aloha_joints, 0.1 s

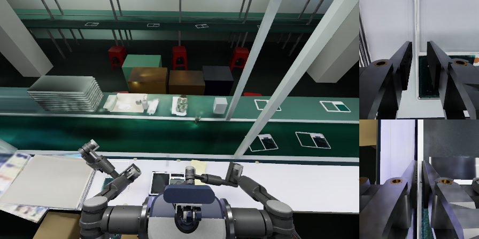R joints -50 98 15 -101 40 87 1, 197 120 62, 0 45 -89, 100 -1 0, 5. L joints -125 -92 50 -105 29 128 52, 354 638 75, 1 -1 -100, 0 -100 1, 19. Camera -67 32 1263, 63 1 -77, 2 -100 1
[-2.176, -1.614, 0.873, -1.832, 0.508, 2.229, 0.912, 0.25, -0.880, 1.705, 0.267, -1.763, 0.694, 1.523, 0.009, 0.07]

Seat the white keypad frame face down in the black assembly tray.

[-2.162, -1.624, 0.877, -1.841, 0.512, 2.218, 0.911, 0.28, -0.866, 1.704, 0.246, -1.755, 0.700, 1.505, 0.029, 0.00]
